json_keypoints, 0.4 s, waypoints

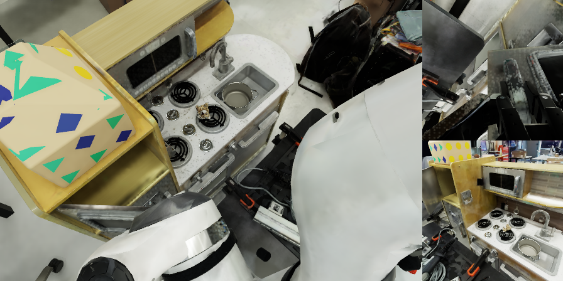R 330 367 327, 21 -23 -95, 76 65 1, 21. Camera 191 364 976, 33 -30 -89, -68 -74 0
{"arm": {"points": [305.1, 394.6, 441.7, 314.4, 354.0, 327.3, 345.5, 380.4, 327.7]}}

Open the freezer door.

{"arm": {"points": [280.7, 464.4, 441.0, 287.0, 424.4, 327.6, 305.3, 432.4, 327.6]}}
